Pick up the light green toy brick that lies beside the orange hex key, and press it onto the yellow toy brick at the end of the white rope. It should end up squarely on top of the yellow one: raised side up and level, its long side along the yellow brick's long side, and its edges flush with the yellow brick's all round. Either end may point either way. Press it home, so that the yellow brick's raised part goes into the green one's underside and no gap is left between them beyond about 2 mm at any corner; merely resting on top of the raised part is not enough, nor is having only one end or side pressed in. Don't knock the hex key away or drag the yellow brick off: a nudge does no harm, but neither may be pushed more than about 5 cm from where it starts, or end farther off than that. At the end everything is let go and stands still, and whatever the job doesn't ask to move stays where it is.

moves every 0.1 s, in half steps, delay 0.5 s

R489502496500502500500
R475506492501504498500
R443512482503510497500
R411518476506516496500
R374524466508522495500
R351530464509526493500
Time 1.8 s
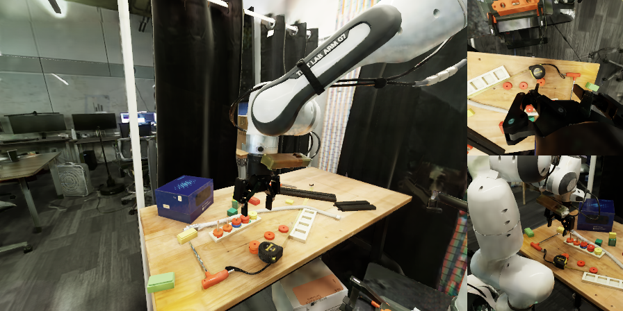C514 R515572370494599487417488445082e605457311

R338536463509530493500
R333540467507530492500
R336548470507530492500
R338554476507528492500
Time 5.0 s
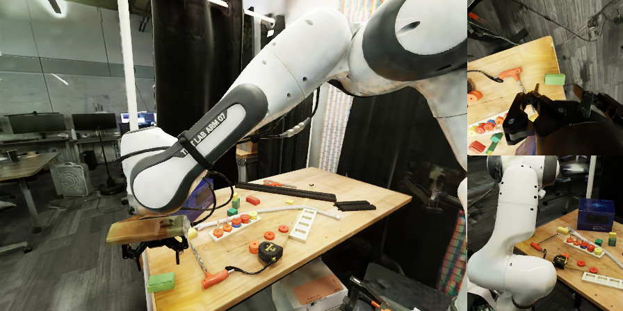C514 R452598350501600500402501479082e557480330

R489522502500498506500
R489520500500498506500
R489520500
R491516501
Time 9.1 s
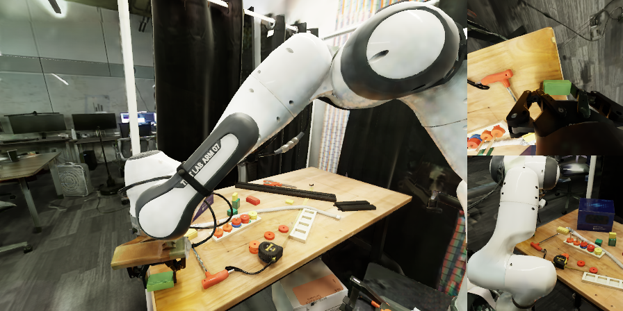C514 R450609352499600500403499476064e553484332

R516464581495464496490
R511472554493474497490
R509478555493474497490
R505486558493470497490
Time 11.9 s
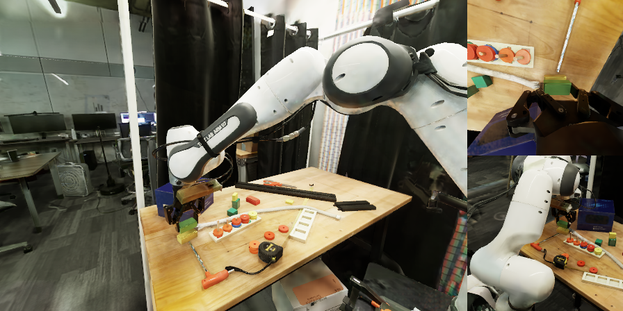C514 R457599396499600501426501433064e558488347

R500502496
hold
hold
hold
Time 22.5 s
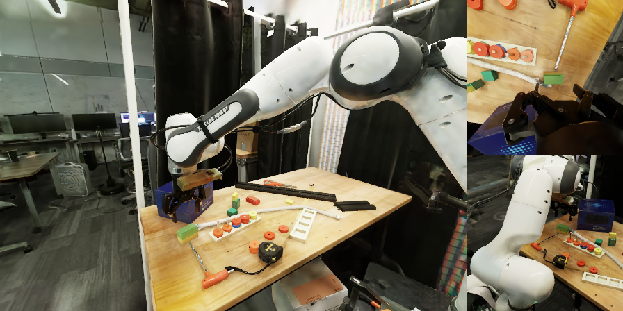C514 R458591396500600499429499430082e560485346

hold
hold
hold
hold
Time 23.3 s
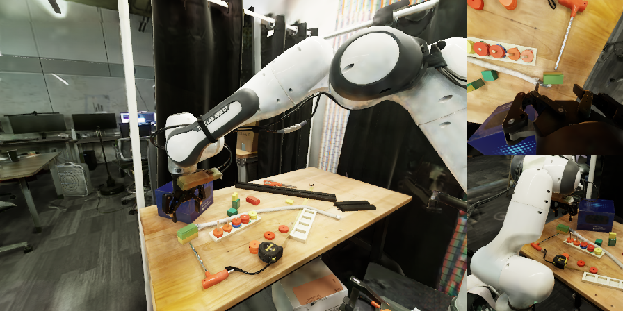C514 R458591396500600499429499430082e560485346

done
